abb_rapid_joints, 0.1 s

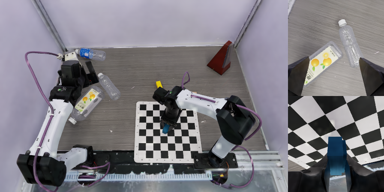R joints 48 95 63 -59 0 76, 154 -83 59, -2 -2 -100, -48 -88 2, 23. L joints -6 63 61 -32 -16 -17, 330 306 242, 82 18 -54, 28 -95 11, 89. Camera -178 5 949, 50 3 -87, 0 -100 -3
T_ROB_R: MoveAbsJ [47.5,94.9,62.9,-59.5,0.0,76.2], vmax, fine, tool0;
T_ROB_R: g_MoveTo 23.1;
T_ROB_L: MoveAbsJ [-6.1,63.0,61.0,-31.6,-15.5,-16.9], vmax, fine, tool0;
T_ROB_L: g_MoveTo 89.0;

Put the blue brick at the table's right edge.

T_ROB_R: MoveAbsJ [34.6,85.9,59.9,-64.1,-0.1,53.8], vmax, fine, tool0;
T_ROB_R: g_MoveTo 0.0;
